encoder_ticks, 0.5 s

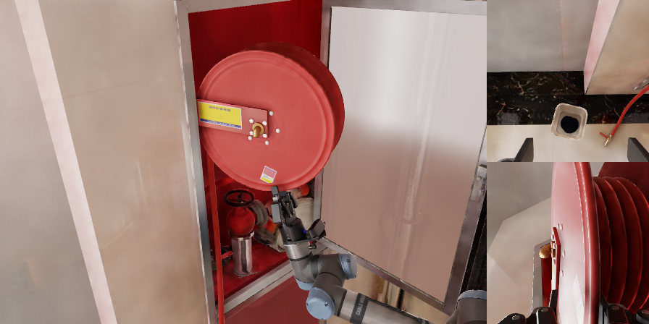R joints -65 -71 -101 -121 -82 -179, 477 -257 1461, 41 4 91, 39 -91 -14, 37. L joints -45 -52 -112 -87 71 43, 366 344 1039, 45 -1 -89, -2 -100 0, 87. Camera -286 477 2069, 70 -56 -44, -64 -77 -4
1307,1237,901,675,1112,11,37,1537,1453,779,1062,2856,2532,87

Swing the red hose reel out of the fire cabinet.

1484,1264,878,691,1174,-333,36,1537,1453,779,1062,2856,2532,87
